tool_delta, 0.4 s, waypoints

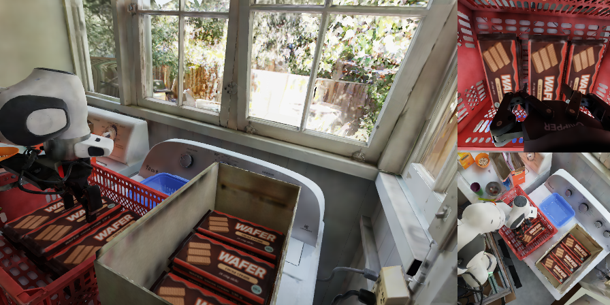R -336 403 465, 0 100 -2, -88 1 47, 88. Camera 482, 4 38 92, 99 -11 0

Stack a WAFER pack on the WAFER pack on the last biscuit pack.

R498501517499499500501
